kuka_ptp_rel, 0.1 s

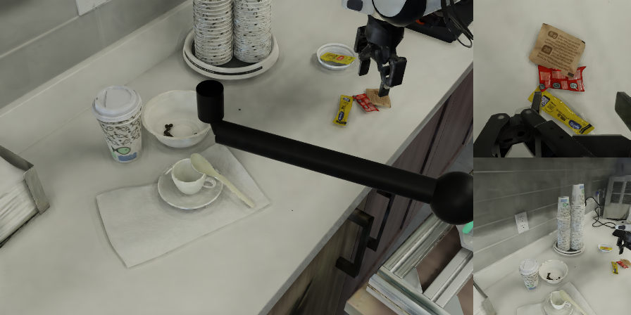R joints 14 -7 -33 -164 -9 157 -76, 337 -100 67, -2 0 -100, -92 40 1, 78. Camera -101 744 764, 50 -50 -71, -70 -71 0

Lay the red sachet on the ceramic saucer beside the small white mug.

PTP_REL {A1 0.08, A2 -0.04, A3 -0.11, A4 0.01, A5 -0.06, A6 -0.02, A7 0.00}
GRIP(78.7)
